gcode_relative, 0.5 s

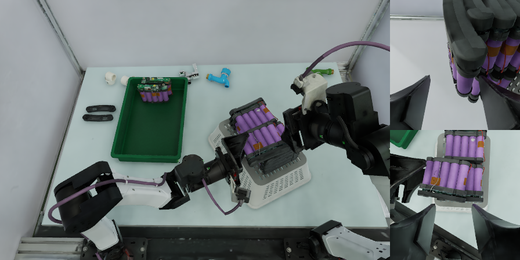R 211 -193 346, 67 40 -63, 51 -86 0, 50. L 244 -88 225, 42 -91 2, 0 -2 -100, 68. Camera -177 4 963, 54 6 -84, 2 -100 -6

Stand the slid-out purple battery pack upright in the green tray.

T1 G91 G1 X-0.3 Y-0.1 Z-1.2 A-0.1 B0.1 C0.1 S50.2
T2 G91 G1 X1.2 Y1.2 Z-0.7 A-0.1 B0.1 C0.3 S68.3
